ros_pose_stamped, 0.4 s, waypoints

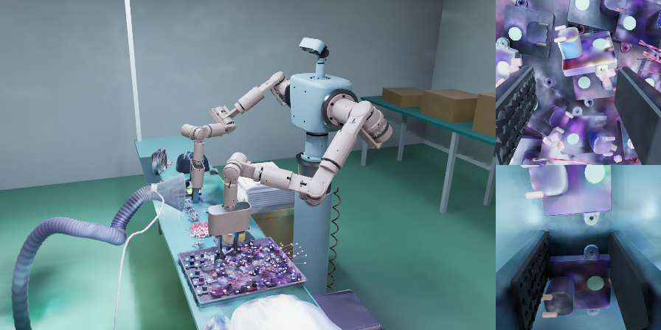R 527 -215 14, 11 -1 -99, -10 -99 0, 34. L 535 345 59, 0 -18 -98, -100 -1 0, 49. Camera 938 1679 891, -32 -88 -34, -94 34 0
right_pose: {position: {x: 0.5268, y: -0.2154, z: 0.0136}, orientation: {x: 0.997, y: -0.052, z: 0.055, w: 0.003}}
right_gripper: {position: 0.0341}
left_pose: {position: {x: 0.5351, y: 0.3454, z: 0.0590}, orientation: {x: 0.709, y: -0.700, z: 0.064, w: 0.065}}
left_gripper: {position: 0.0489}

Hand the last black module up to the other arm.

right_pose: {position: {x: 0.5262, y: -0.2140, z: 0.0234}, orientation: {x: 0.997, y: -0.053, z: 0.055, w: 0.002}}
right_gripper: {position: 0.0000}
left_pose: {position: {x: 0.5335, y: 0.3424, z: 0.0683}, orientation: {x: 0.709, y: -0.700, z: 0.064, w: 0.065}}
left_gripper: {position: 0.0480}
